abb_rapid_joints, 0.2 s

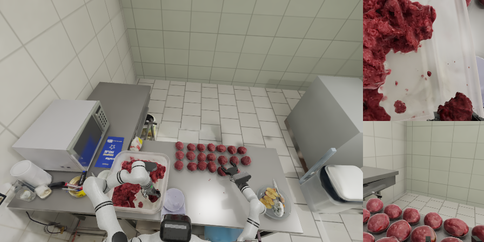R joints 11 112 -55 -88 -113 -60 121, 509 -311 132, 88 31 -36, 36 -93 5, 66. L joints -64 -69 104 107 83 109 -252, 264 150 174, -1 -9 -100, -14 -99 9, 49. Camera -41 -12 1200, 65 3 -76, 7 -100 2
T_ROB_R: MoveAbsJ [11.1,112.4,-54.8,-88.0,-112.9,-59.5,121.5], vmax, fine, tool0;
T_ROB_R: g_MoveTo 65.6;
T_ROB_L: MoveAbsJ [-63.8,-68.7,103.6,106.9,82.8,109.3,-251.9], vmax, fine, tool0;
T_ROB_L: g_MoveTo 48.9;

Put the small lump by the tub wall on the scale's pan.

T_ROB_R: MoveAbsJ [11.4,106.7,-57.6,-89.2,-112.6,-65.0,123.7], vmax, fine, tool0;
T_ROB_L: MoveAbsJ [-69.4,-71.7,107.4,102.3,83.5,108.1,-244.4], vmax, fine, tool0;
T_ROB_L: g_MoveTo 46.0;
